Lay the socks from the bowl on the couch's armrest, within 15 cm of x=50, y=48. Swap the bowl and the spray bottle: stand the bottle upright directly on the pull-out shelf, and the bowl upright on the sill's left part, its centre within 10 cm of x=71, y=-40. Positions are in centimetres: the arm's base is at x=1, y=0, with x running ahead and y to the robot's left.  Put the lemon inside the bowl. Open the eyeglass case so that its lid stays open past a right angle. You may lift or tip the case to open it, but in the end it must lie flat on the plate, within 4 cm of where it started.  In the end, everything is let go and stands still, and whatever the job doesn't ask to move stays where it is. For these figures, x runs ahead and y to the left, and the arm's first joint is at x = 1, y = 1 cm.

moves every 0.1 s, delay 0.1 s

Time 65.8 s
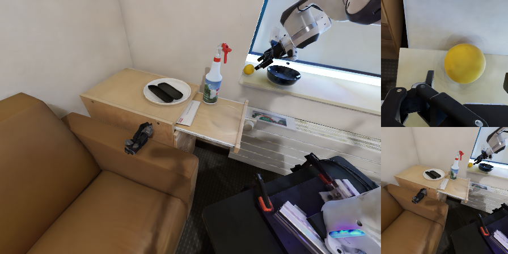C545 R606595482451577540539479590089e614501348

R491514508
R494511507
R495507505
R494506505
R495507504
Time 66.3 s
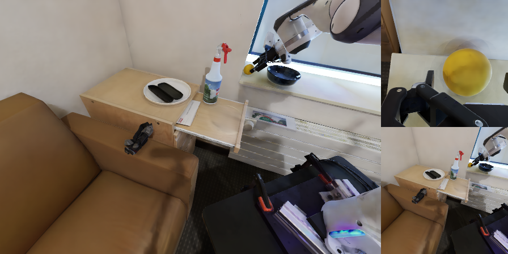C545 R603601485450577540540479589089e613510350

R496506503
R497506503
R496505503
R496505503
R498503502
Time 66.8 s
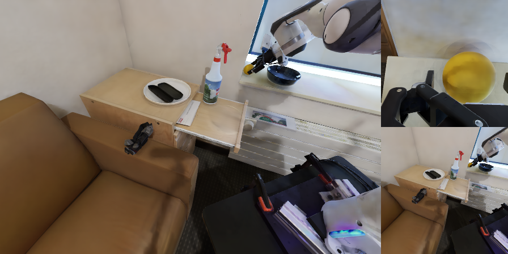C545 R601604486450577540540479589089e612515350

hold
hold
hold
hold
hold
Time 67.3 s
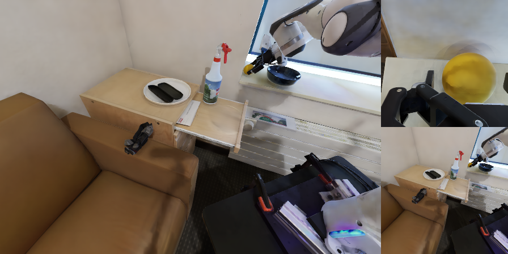C545 R601604486450577540540479590089e612516350

R499501500500500500460
R499501500500500500460
R499501500500500500460
R499500501500500500460
R500500501500500500460
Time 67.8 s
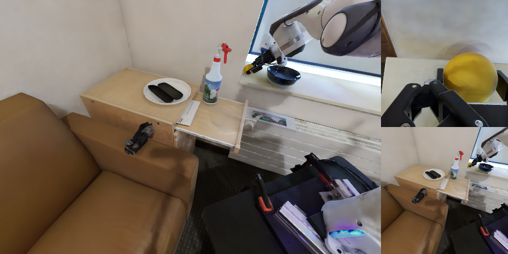C545 R601604487450577540540480590064e612517350

R500501500500500500460
R500501500500500500460
R500501499500500500460
R504488498
R509474496
